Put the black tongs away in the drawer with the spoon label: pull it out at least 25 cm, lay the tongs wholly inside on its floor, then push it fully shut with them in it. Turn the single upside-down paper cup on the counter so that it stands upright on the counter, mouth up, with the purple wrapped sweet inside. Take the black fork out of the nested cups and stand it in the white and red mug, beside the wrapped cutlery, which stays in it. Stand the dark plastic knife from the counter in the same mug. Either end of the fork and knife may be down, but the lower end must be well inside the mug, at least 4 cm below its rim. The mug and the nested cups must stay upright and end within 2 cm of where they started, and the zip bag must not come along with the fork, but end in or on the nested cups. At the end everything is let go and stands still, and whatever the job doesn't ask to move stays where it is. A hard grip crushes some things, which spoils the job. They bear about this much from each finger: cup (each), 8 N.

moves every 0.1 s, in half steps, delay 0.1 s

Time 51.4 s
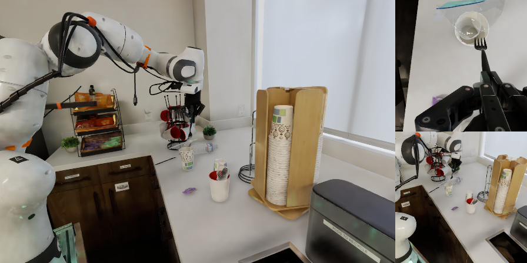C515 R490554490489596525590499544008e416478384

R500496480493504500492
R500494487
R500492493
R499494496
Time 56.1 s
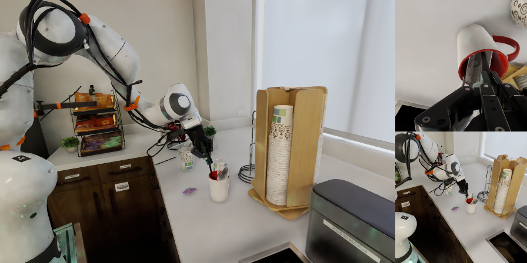C515 R509589440535592486563488577008e413472374

R501502504
hold
hold
hold
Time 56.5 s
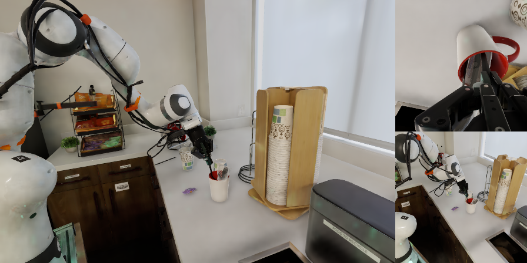C515 R509589440535593486563488577008e413472374

hold
hold
hold
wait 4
R500502497497500500526
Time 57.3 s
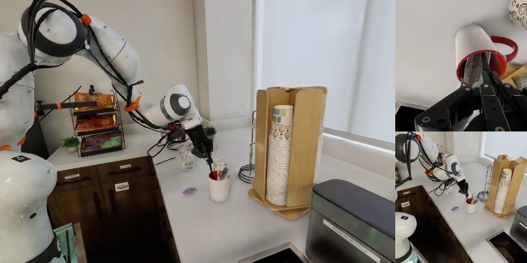C515 R509589440535592486563488577008e413472375

R500502497497500500526
R499502498498500501525
R499500498500500500516
R482458509500498500506
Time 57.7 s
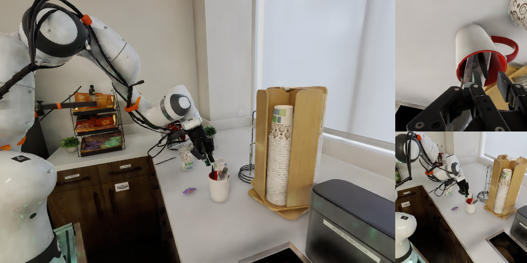C515 R509589440536592485563488577031e413472375

R463418518499494498500
R419428549496478495506
R379452575497464492506
R347490592497454492500
